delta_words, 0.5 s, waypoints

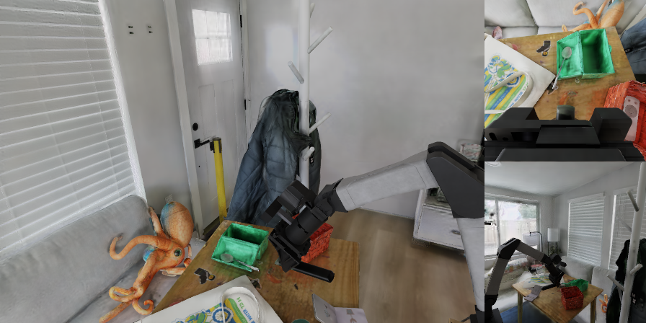R 95 558 629, -51 82 26, 47 2 88, 35. Camera 623, -2 36 93, 100 6 0

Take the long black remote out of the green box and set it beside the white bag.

R left 15 down 53 away 10 tipaway 1 cw 2 tipleft 1 close 11
